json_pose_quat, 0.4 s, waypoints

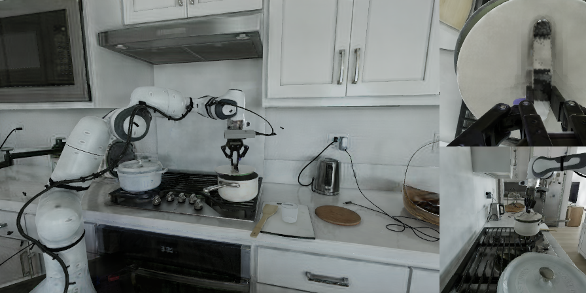R 703 51 215, 6 8 -99, -87 49 -1, 20. Camera 52 -815 476, 54 83 -16, 84 -55 -1
{"arm": {"position": [0.703, 0.051, 0.215], "rotation": [0.046, -0.506, 0.861, 0.021], "gripper": 0.020}}

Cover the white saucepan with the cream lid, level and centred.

{"arm": {"position": [0.713, 0.037, 0.207], "rotation": [0.058, -0.500, 0.864, 0.034], "gripper": 0.005}}
